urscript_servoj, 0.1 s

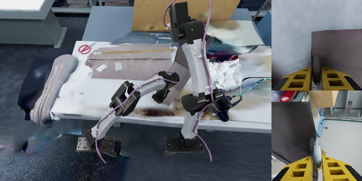R joints 17 112 143 -76 53 -53, 438 -256 415, 64 -64 -43, 32 -29 90, 8. L joints -54 138 116 -68 0 -107, 272 -126 14, -1 1 -100, 80 -60 -1, 8. Camera -118 7 880, 47 2 -88, 1 -100 -2
servoj([0.2928, 1.9503, 2.4918, -1.3317, 0.9166, -0.9169]) # right
rq_move(232) # right
servoj([-0.9421, 2.4127, 2.0247, -1.1934, 0.0037, -1.8653]) # left
rq_move(232) # left

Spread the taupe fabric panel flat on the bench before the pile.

rq_move(255) # right
servoj([-0.9407, 2.4001, 2.0575, -1.2364, -0.0015, -1.8639]) # left
rq_move(255) # left
